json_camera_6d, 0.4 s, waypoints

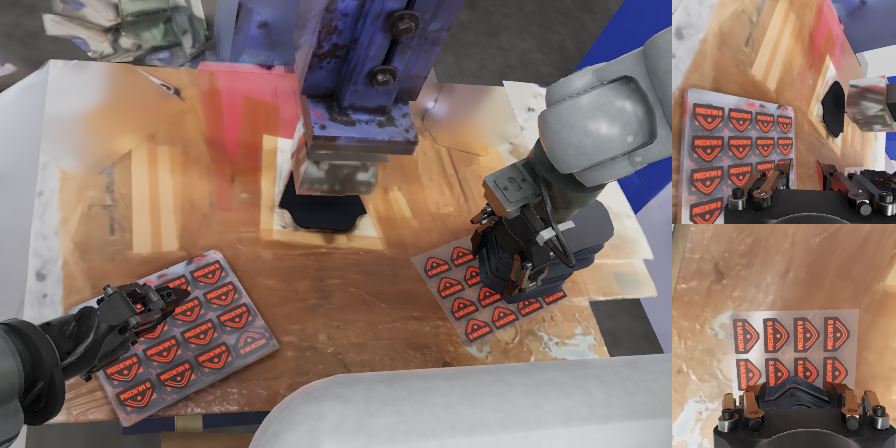R 191 60 865, -10 49 87, -48 -79 39, 61. L -157 77 677, 42 -15 90, 65 -64 -41, 28. Camera 714, 24 -54 -81
{"right": {"position": [0.191, 0.060, 0.865], "rotation": [-0.873, 0.374, -0.314, -0.478, -0.787, 0.391], "gripper": 0.061}, "left": {"position": [-0.157, 0.077, 0.677], "rotation": [-0.636, -0.753, 0.168, 0.650, -0.640, -0.409], "gripper": 0.028}}

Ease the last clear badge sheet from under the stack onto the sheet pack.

{"right": {"position": [0.192, 0.060, 0.865], "rotation": [-0.873, 0.374, -0.313, -0.477, -0.787, 0.391], "gripper": 0.060}, "left": {"position": [-0.006, 0.073, 0.742], "rotation": [-0.572, -0.816, 0.083, 0.801, -0.577, -0.160], "gripper": 0.029}}
